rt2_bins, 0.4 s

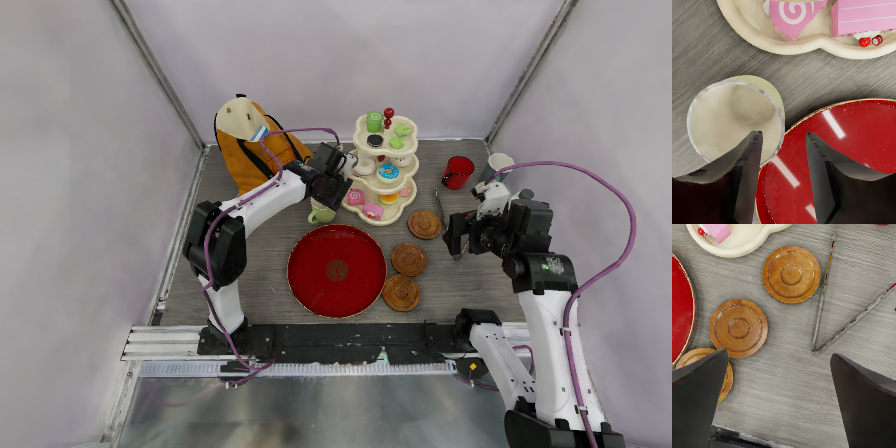R 217 -282 220, 77 21 -61, 26 -97 0, 82. L 381 38 124, 45 -32 -83, -58 -81 0, 36. Camera -116 16 854, 50 2 -87, -1 -100 -2

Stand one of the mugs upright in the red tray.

0 128 128 128 128 128 128 11 129 127 119 128 128 128 149
